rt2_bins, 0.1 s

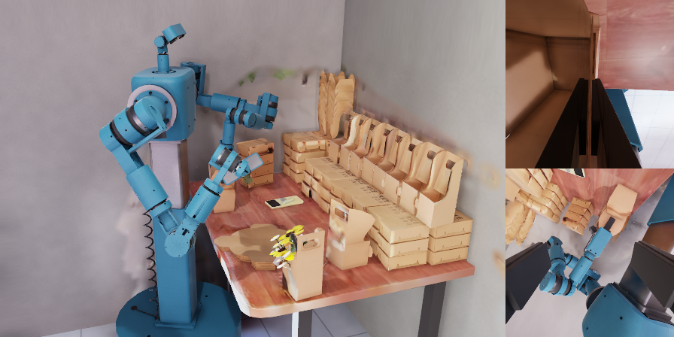R 309 -170 302, -12 93 -35, -83 -28 -47, 72. L 200 95 153, -12 9 -99, 29 -95 -12, 2. Camera 512 -1778 896, -9 93 -34, 99 10 0

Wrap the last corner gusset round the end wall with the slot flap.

0 128 128 128 128 128 128 0 128 128 127 128 128 128 255
